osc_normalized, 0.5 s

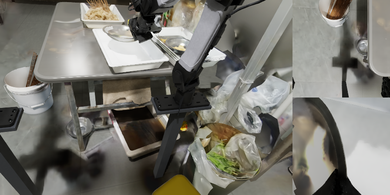R 345 -207 110, 66 2 -75, -69 -36 -62, 4. L 279 357 313, 46 0 -89, 0 -100 0, 94. Camera -414 -17 427, 72 -27 -64, -25 -96 12

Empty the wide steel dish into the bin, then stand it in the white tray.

[-0.003, -0.002, -0.258, 0.002, 0.000, 0.001, 1.00, 0.000, 0.000, 0.000, 0.000, 0.000, 0.000, -1.00]
